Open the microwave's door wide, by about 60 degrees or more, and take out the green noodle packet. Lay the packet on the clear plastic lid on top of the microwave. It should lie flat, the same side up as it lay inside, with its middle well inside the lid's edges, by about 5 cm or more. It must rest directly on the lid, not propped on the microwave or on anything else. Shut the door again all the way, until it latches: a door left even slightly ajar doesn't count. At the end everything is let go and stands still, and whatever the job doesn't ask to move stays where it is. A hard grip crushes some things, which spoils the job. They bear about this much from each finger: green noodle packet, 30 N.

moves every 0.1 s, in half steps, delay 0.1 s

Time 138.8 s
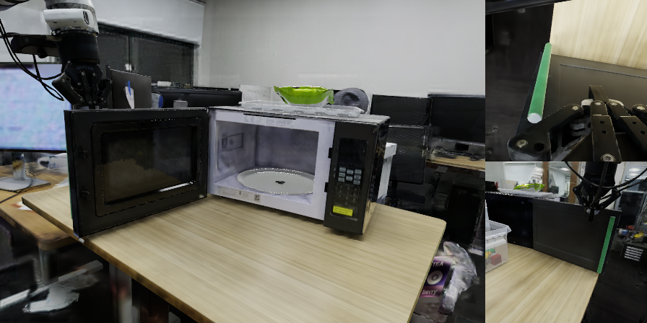C513 R421525419517598491547499588000e361423321

R509506492
R504502497
hold
hold
R496496501
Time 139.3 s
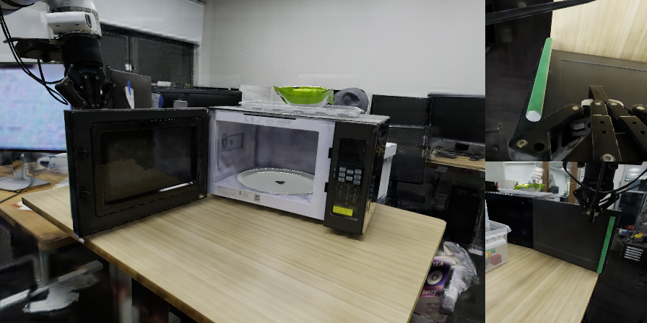C513 R422526418518598490550500587000e362423322

R496496501
R496496501
R496496501
R498496500
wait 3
R514500487500498500500
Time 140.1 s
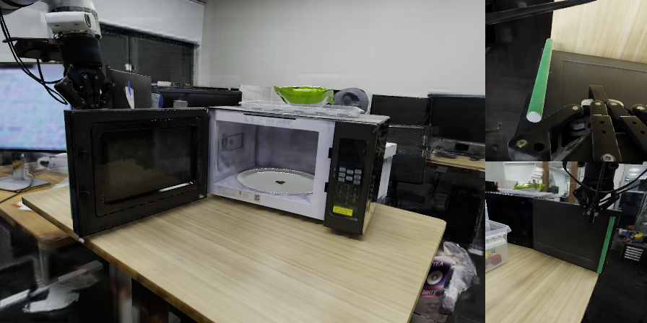C513 R422526418518598489549500587000e362423322

R526502477
R534504467500490500500
R536504463500484500500
R540504454502476500500
R547504446502470500500
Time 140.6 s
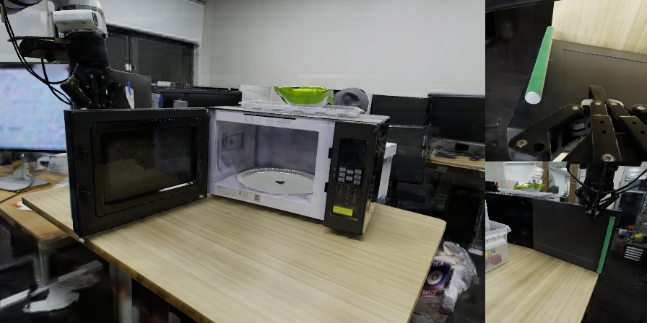C513 R427526414519598488547501588000e362423321

R560506442504464499500
R571506437504460497500
R572506439504460497500
R576506442506458497500
R580506448506458497500
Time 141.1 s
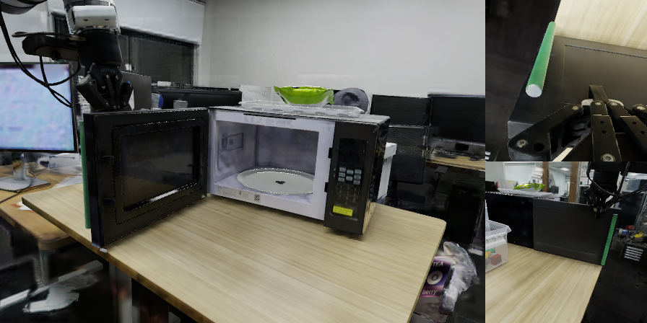C513 R439526405521597491529502596000e362423316

R576508453506458497500
R581508458504458497500
R585508463503458495500
R582508470503458495500
R590508479503458495500
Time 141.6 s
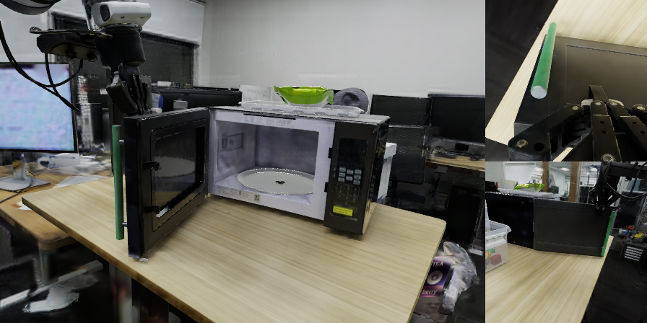C513 R454525397523597498507501600000e364423314

R597510483501458496500
R598508489501460496500
R604508500501460496500
R606508510504460497500
R603508515504460497500
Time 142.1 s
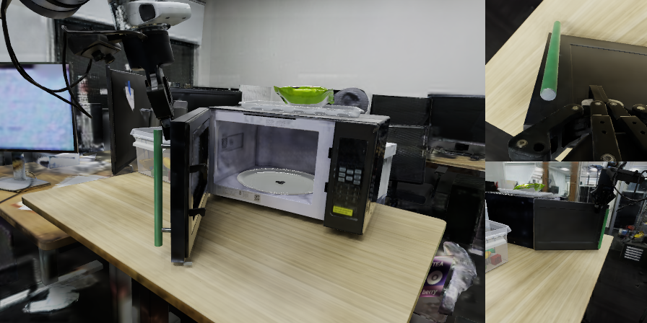C513 R469526392525597503483501599000e369423316

R606506522504460497500
R607506528501458496500
R606506531501460496500
R609506536501460494500
R612508540503460493500
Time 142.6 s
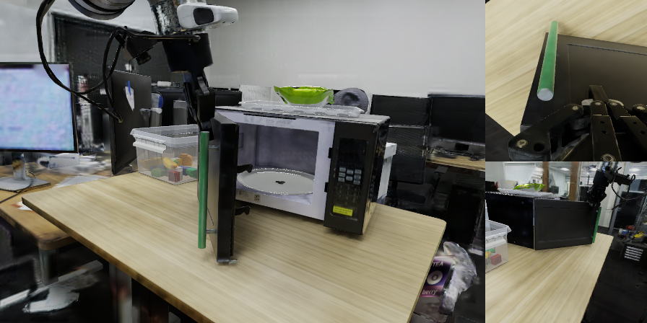C513 R485526394523597510460499592000e376424326

R610508540503462493500
R612508544501462494500
R613508545501460494500
R608508542499462494500
R607510547501462496500
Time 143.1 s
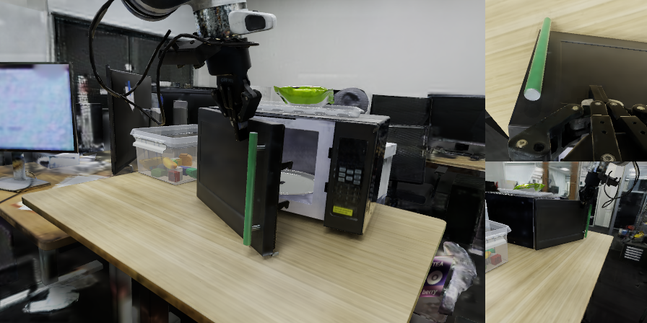C513 R501525401521596517440499580000e384428340

R604510553501462496500
R600510554502462498500
R599512560502462498500
R600512564504462497500
R581512550504472497500
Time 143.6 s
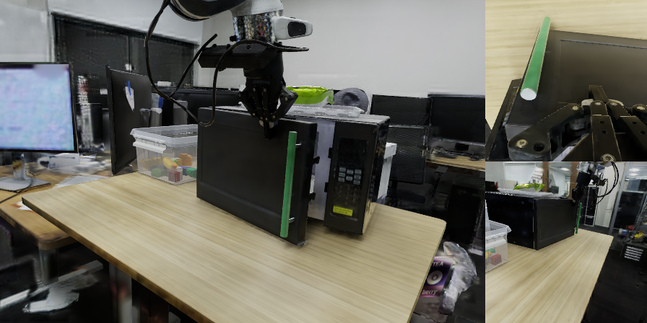C513 R514525410518596522423500564000e395436351

R572512545504476497500
R565512542504476499500
R559508544506478499500
R559506544506480499500
R555508540506486499500
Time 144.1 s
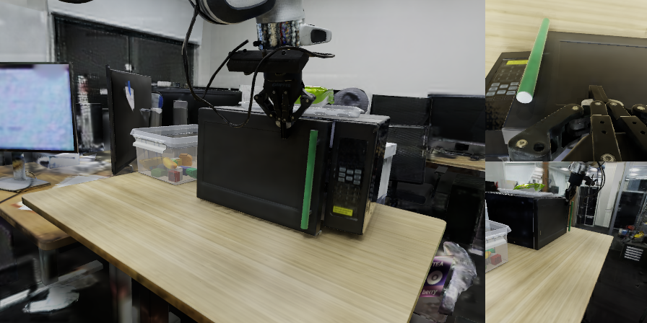C513 R523526419515596524414501552000e403444357

R553506541508490498500
R553504545509494494500
R557504552511496492500
R560504556512498489500
R560504560512500489500
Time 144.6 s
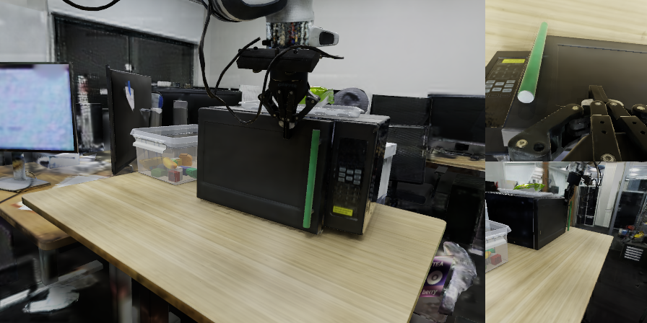C513 R523526419510597522412498548000e407448358

R563504563514500487500
R563504565514500487500
R564506567514502487500
R559504562514502489500
R550506549515502491500
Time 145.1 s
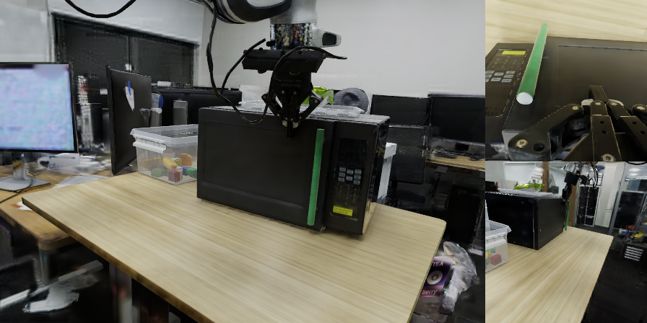C513 R526526424511597522411499546000e410451360

R541506525511504494500
R539502525513504493500
R538500527513504493500
R538500527513504493500
R538500527513504493500
R538500527513504493500
R527494505513504493500
R517486484513504493500
R505476464513504493540
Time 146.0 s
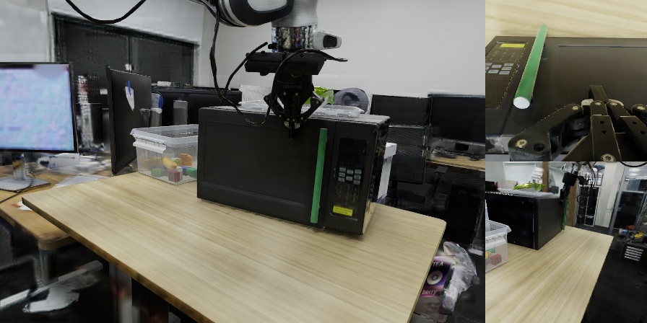C513 R527527425511597522411500546000e411452360

R493464444511502494540
R475446425511500496540
R466432409509500496540
R463416405509500496540
R462406410509500496540
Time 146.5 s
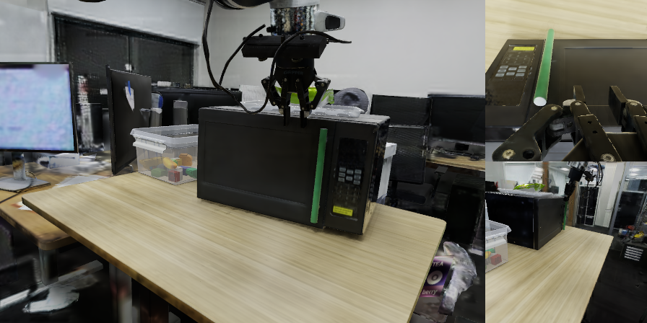C513 R526518417514596525412500548036e406446356

R469434433507498497540
R475466454506498499537
R483496473502496500528
R490514481502496500519
R495518485500496500510
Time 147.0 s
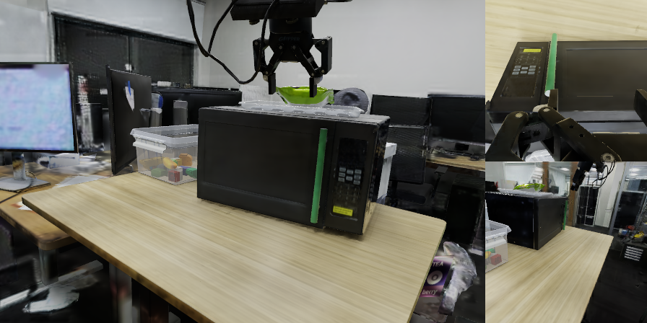C513 R522506409515595528412500548082e400438348

R497514486
R500506490
R503500493
R505496495
R504494497
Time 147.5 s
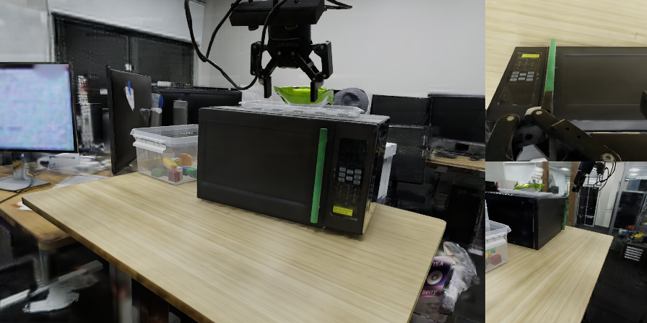C513 R522508408514595528412499547087e400437348

R502496500
hold
hold
hold
hold
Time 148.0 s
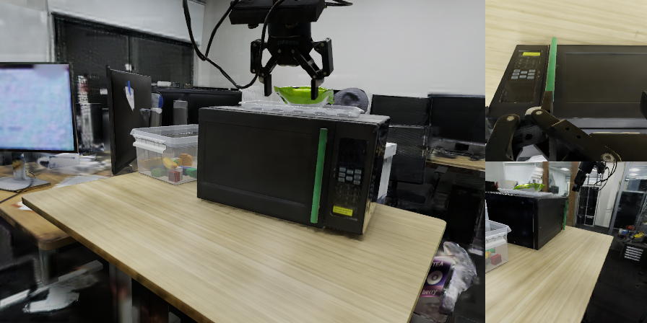C513 R522508407515595529411500547087e399437347

hold
hold
hold
hold
hold
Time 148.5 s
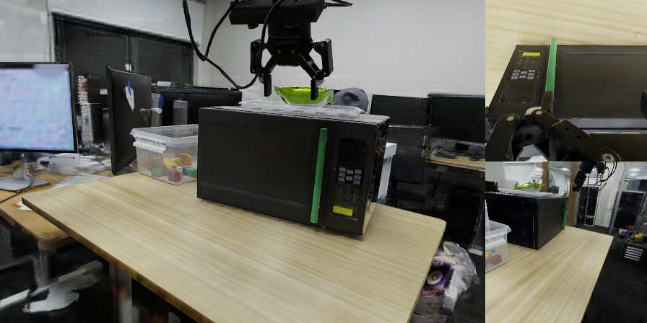C513 R522508407515595529411500547087e399437347

hold
hold
hold
hold
hold
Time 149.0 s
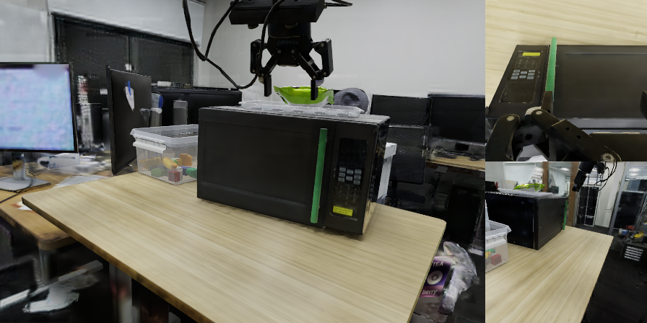C513 R522508407515595529411500547087e399437347

done
